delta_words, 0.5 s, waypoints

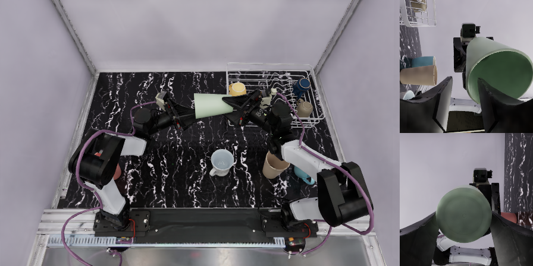R 86 688 512, -74 2 67, 1 100 -2, 67. L -20 734 507, 89 -8 46, -11 -99 3, 37. Camera 952, -1 86 50, 100 1 0

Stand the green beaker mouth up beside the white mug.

R right 0 tipaway 0 close 41 L right 10 up 5 away 8 tipaway 1 ccw 3 tipleft 1 close 37
